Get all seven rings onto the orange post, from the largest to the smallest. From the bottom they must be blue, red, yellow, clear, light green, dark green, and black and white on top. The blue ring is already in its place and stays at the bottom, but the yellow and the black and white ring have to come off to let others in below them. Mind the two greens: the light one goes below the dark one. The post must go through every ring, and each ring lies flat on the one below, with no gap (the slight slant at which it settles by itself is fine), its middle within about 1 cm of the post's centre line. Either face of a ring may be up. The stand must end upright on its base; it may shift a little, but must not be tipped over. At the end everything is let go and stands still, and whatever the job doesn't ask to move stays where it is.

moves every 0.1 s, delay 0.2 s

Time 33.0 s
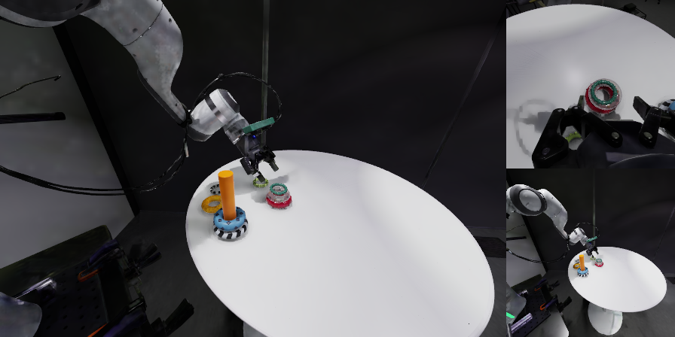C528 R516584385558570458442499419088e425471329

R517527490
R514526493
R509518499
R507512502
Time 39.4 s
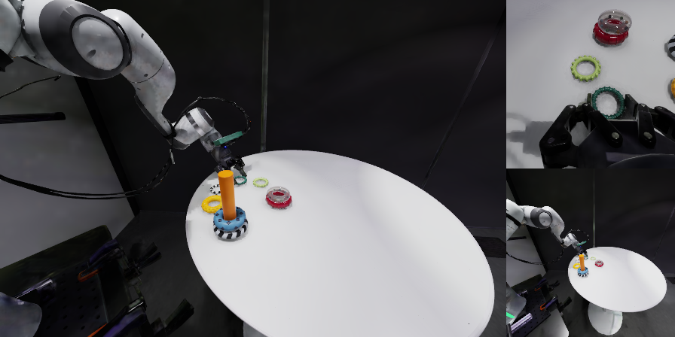C528 R485604413558571461444501417063e418487346

R500506502498503500490
R500506501498503500490
R500504501
R500502502
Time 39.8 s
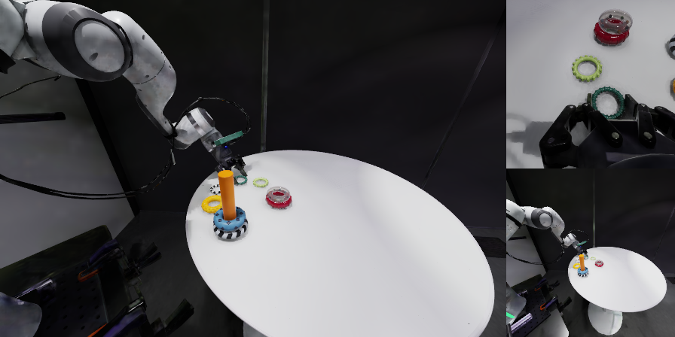C528 R486604413558571460442501418063e418488346

hold
hold
hold
hold
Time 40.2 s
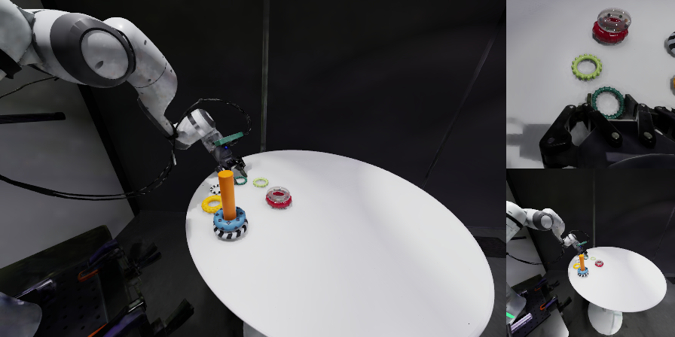C528 R486605414557571458441500419063e418490347

hold
hold
R500500499500499500525
R500500499500499500525
R500500499500499500525
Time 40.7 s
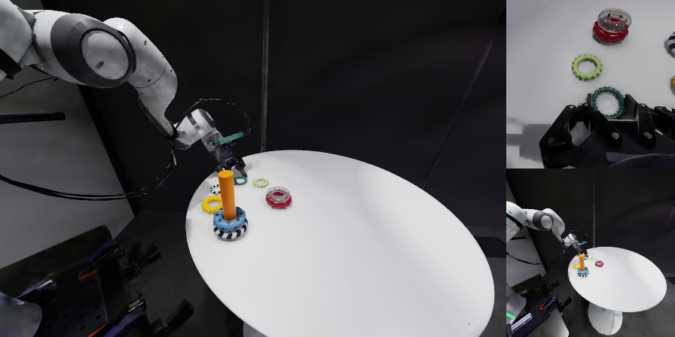C528 R486605414557571458441500419063e418490347

R500500499500499500515
R500499499500499500506
hold
hold
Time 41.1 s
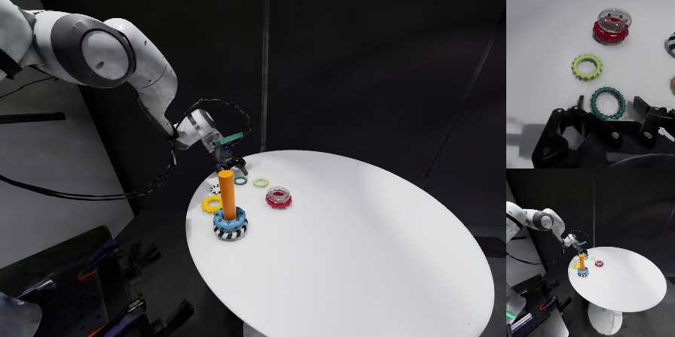C528 R486605414557571458441499419088e418490347

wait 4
R500498500
R500498500
R500497500
R497483502
